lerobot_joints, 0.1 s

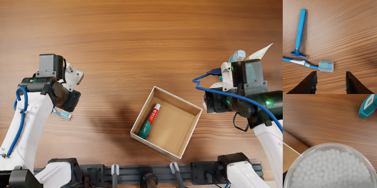R joints 8 57 55 -64 1 1, 217 -222 193, 38 4 -92, 9 -100 -1, 81. L joints 0 74 50 -54 -3 25, 243 263 119, 20 5 -98, -35 -93 -12, 36. Camera 3 22 890, 31 -1 -95, -3 -100 0
{"right_j1.pos": 8.3, "right_j2.pos": 57.3, "right_j3.pos": 54.9, "right_j4.pos": -64.4, "right_j5.pos": 0.7, "right_j6.pos": 1.1, "right_grip.pos": 79, "left_j1.pos": -0.1, "left_j2.pos": 74.1, "left_j3.pos": 49.9, "left_j4.pos": -54.1, "left_j5.pos": -3.1, "left_j6.pos": 24.9, "left_grip.pos": 36}

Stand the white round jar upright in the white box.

{"right_j1.pos": 34.7, "right_j2.pos": 65.9, "right_j3.pos": 64.5, "right_j4.pos": -71.6, "right_j5.pos": 17.0, "right_j6.pos": 41.4, "right_grip.pos": 40, "left_j1.pos": 15.3, "left_j2.pos": 87.8, "left_j3.pos": 56.9, "left_j4.pos": -50.5, "left_j5.pos": 7.2, "left_j6.pos": 48.7, "left_grip.pos": 36}
